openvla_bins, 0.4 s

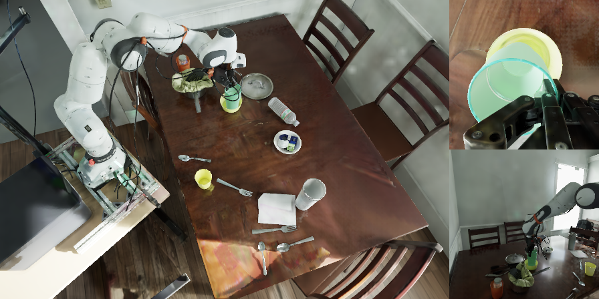R 11 -317 1483, 1 48 88, -76 -56 31, 6. Camera 1296, 1 -46 -89

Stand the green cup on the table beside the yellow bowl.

126 120 107 128 128 128 0
